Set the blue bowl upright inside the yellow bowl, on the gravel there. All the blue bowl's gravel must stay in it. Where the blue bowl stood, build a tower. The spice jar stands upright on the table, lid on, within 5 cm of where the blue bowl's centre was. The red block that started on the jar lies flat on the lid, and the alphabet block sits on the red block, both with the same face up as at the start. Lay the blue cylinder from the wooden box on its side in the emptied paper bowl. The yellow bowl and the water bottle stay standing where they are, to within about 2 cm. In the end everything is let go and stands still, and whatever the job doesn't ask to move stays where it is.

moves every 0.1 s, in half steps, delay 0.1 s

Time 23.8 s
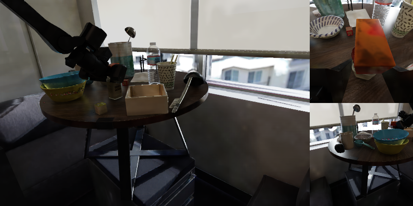C522 R458542424531564571591501459060

hold
hold
hold
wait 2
R493494483
R484488467
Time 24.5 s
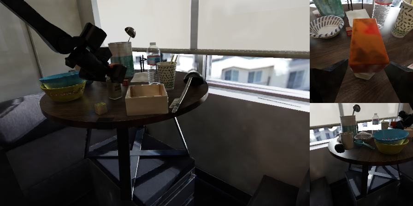C522 R458542424531564571591502459068

R478476443499504502500
R477470428499508504500
R499472432496526511500
R518478443493544519500
R540482453490558522490
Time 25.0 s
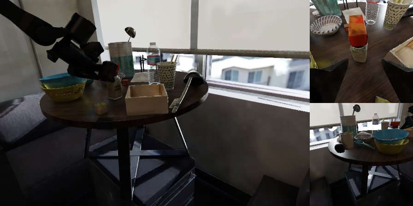C522 R455536410535567565585505448068

R546486459489562526490
R550486467487562525492
R551492471486562527495
R550494478487562525492
R550494478487564525500
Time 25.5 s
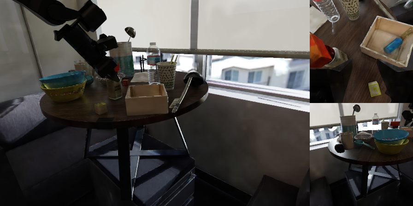C522 R467533401546582533545511411047

R550498478486564522500
R550502480486564522500
R550506480484564522500
R548506483484562522500
R541506485485554518500
